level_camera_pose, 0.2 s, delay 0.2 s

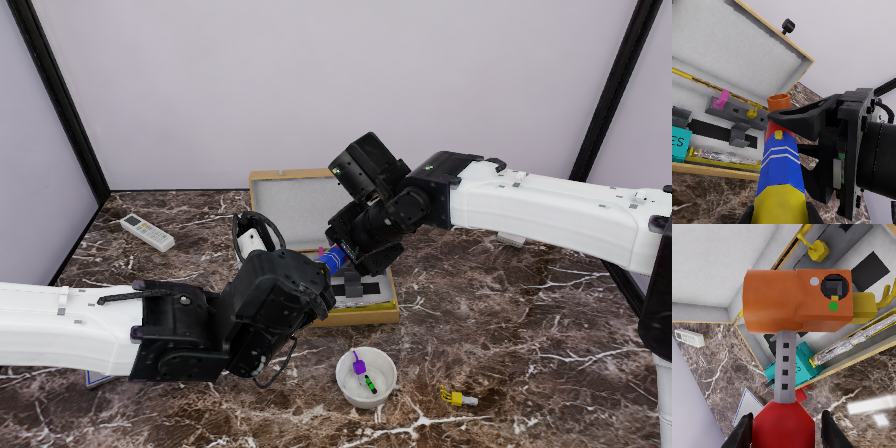R 8 491 513, -37 81 45, 63 58 -52, 39. L -33 445 417, 33 38 86, 74 -67 2, 30. Camera 663, -1 65 76, 100 1 0
R502623378463581545563558448039 L492611354533538586574433502030

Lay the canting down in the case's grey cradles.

R502623378464582545564557448018 L492611354533538586575433501018
